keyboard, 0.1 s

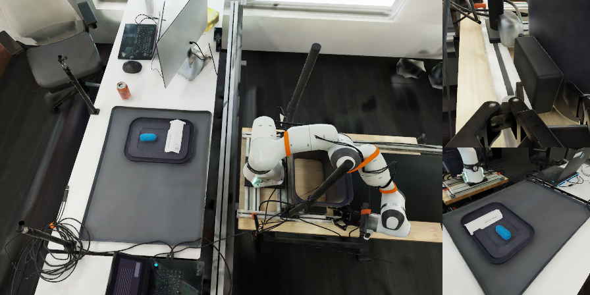R 567 1438 354, -89 33 31, 31 -8 95, 49. Camera 1485, 1 89 45, 100 -1 0

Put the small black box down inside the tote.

> a3
